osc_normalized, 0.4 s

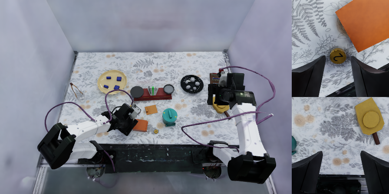R 244 -322 193, 57 0 -82, -1 -100 -1, 71. L 158 154 23, 29 -25 -92, -65 -76 0, 47. Camera -174 26 968, 50 1 -87, -1 -100 -2

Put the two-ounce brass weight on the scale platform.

[0.000, -0.001, 0.002, 0.000, 0.000, 0.000, -0.52, -0.001, -0.001, -0.003, 0.000, 0.000, 0.000, -0.02]
